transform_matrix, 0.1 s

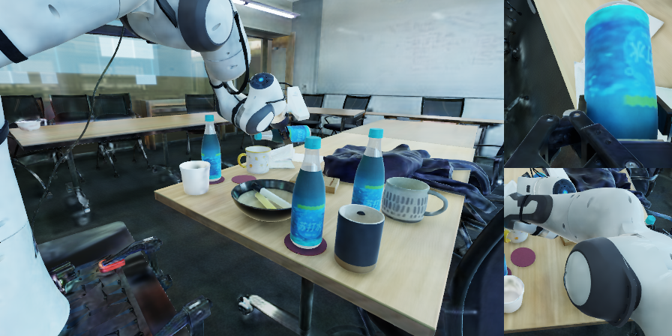R 846 343 137, 72 37 -60, -24 -67 -70, 66. Camera 91 -380 325, 60 74 -30, 78 -62 0
matrix: 0.656 -0.243 0.715 0.846 -0.647 -0.668 0.366 0.343 0.389 -0.703 -0.595 0.137; gripper: 0.066

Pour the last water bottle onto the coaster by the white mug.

matrix: 0.652 -0.239 0.719 0.847 -0.650 -0.665 0.368 0.341 0.390 -0.707 -0.589 0.138; gripper: 0.026
